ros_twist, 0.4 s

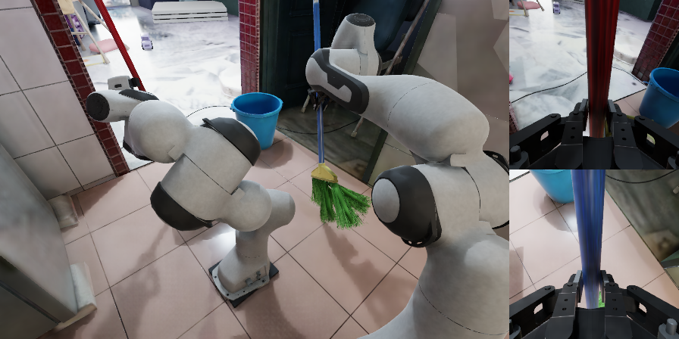R 411 363 496, 22 36 -91, 85 -53 -1, 20. L -63 802 481, 56 71 -42, 82 -55 15, 21. Camera -304 -142 917, 48 59 -65, 78 -63 0

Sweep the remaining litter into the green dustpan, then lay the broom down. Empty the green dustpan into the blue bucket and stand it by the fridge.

right_twist: {linear: {x: 0.036, y: -0.222, z: -0.052}, angular: {x: -0.98, y: -0.15, z: 0.08}}
right_gripper: {position: 0.000}
left_twist: {linear: {x: 0.173, y: 0.118, z: 0.194}, angular: {x: 0.05, y: 0.09, z: -0.10}}
left_gripper: {position: 0.000}
